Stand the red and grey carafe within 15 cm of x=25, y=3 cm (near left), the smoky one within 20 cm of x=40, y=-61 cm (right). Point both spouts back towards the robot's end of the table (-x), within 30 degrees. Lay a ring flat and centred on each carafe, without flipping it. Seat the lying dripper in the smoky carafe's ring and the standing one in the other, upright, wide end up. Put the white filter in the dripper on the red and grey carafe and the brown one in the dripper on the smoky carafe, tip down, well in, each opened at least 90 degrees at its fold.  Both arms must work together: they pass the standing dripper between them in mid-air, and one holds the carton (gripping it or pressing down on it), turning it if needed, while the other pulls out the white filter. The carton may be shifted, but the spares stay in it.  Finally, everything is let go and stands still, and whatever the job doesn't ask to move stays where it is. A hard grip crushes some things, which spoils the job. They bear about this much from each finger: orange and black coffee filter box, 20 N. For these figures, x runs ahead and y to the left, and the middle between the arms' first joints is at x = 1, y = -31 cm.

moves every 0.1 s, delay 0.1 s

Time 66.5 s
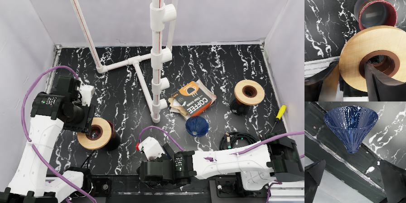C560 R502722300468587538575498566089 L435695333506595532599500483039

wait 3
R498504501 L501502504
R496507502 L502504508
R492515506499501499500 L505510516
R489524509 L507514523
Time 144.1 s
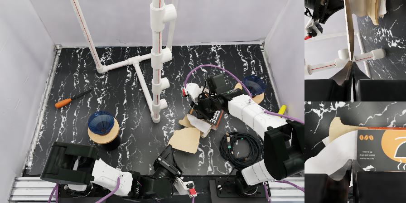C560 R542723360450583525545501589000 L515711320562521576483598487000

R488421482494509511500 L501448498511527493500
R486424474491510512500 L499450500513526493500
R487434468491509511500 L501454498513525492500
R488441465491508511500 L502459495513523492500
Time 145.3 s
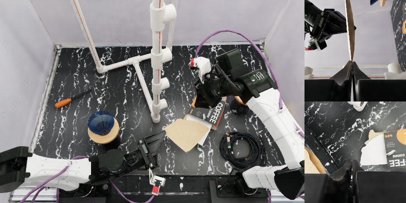C560 R533678348438574528560521577000 L509682320593493537500598517000

R493454468496505509500 L495476491512516494500
R495462473498504508500 L496479491509513495500
R496461472498504508500 L496478488510514495500
R497462470497505508500 L496478486511514496500
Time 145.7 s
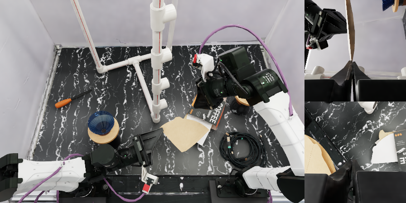C560 R531668342435570529562527574000 L506677320595486527507597525000

R495457466496505509500 L492476488512515495500
R497465473498504507500 L495480489510512496500
R499465471497505507500 L494481486510513496500
R500466470496506507500 L493481483511514497500
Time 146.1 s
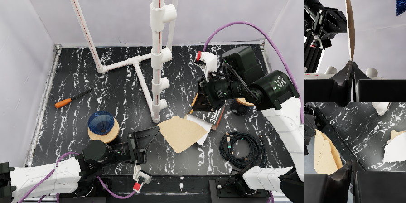C560 R528659334431567528562533571000 L503671318597480516515594532000

R498461466496507508500 L489476484513515496500
R500469473498506506500 L491479487511512496500
R500465465496507508500 L489476481513515497500
R500460458494508509500 L484469475515517496500
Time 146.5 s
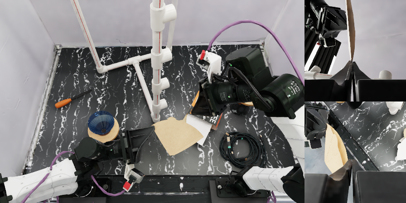C560 R526650326428564527561540568000 L499666316597475504522590538000

R498459453492508510500 L480465475516517496500
R498460452492507511500 L481462474516516495500
R500470458490509509500 L485464474514516497500
R498477461489509508500 L490471479510513498500
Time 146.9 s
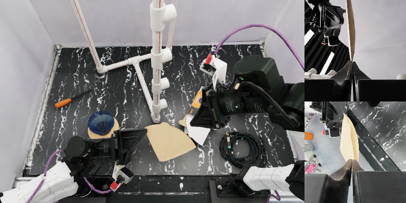C560 R522639310422559522557551565000 L493660311595473489529583547000

R495479462489509508500 L490472482509510497500
R495482466489510508500 L491473483508508497500
R498484480492511507500 L493475488506506497500
R498485488494511507500 L495478492505503497500
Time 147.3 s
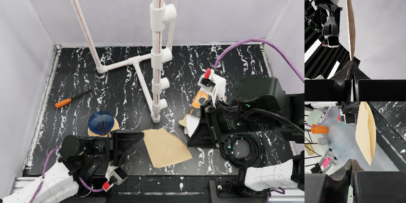C560 R518636295420559514554560559000 L491657307594474480533581549000

R498486493495511506500 L497481495503502497500
R496487491496509506500 L497482497503501497500
R495487490496507506500 L497482497502501496500
R495490495497507506500 L497482498502500496500
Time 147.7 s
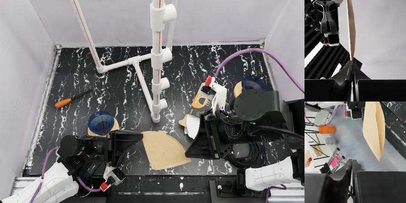C560 R517635290420558514556564553000 L490656306594474477534580549000

R496490500498507506500 L498484499502500497500
R496490501499506506500 L499490501
R495490500499505506500 L500497502
R494491499500504506500 L501502503
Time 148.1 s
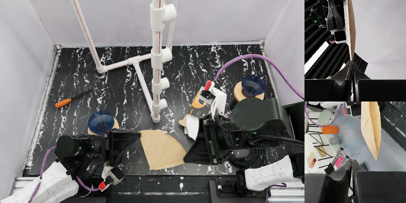C560 R516635288420558515557566549000 L489652305593471476537578551000

R492492498499504505500 L502504502
R493492501500504505500 L501503501
R494493503500504505500 L501503501
R495492505501504505500 L501502501
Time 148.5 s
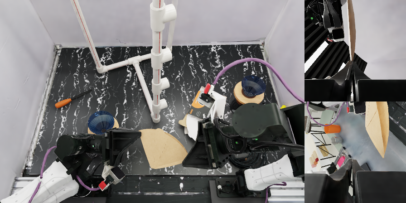C560 R515635286420558514557567548000 L490652306593471477537578551000

R496492505502504505500 L501502501
R497492505502503505500 L501502500
R497492505502503504500
R498493505501503504500
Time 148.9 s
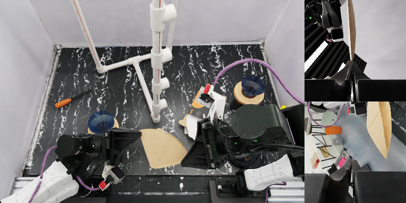C560 R514634287419556515556568548000 L490652306593471477537578550000

R500495504501502503500
R500496503
R502498501
hold
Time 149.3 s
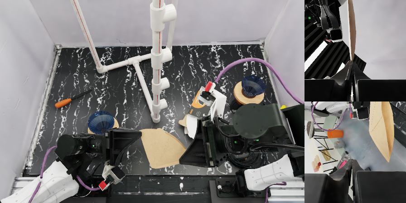C560 R514633288418554517555569547000 L490652306593472477536579550000

hold
hold
hold
hold
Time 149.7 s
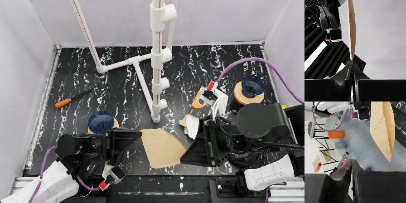C560 R514632288417554518555569547000 L490652306593472477536579550000

hold
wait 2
R498505501
R495509502500500501500
R490518505500501502500
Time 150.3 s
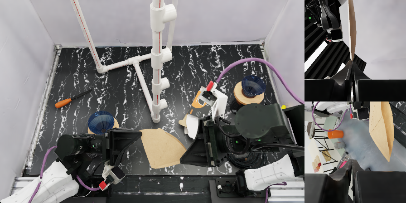C560 R514634288418555518556568547000 L490652306593472477536578551000

R486522507501501505500
R487520510501501508500
R488516510501500510500
R493507509503495513500
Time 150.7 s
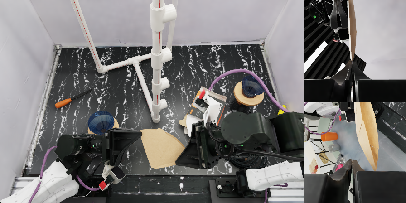C560 R512646291420556521559568545000 L490652306593472477536578551000

R497501507504491515500
R499497504507485519500
R499495501509480521500
R498494498510477523500
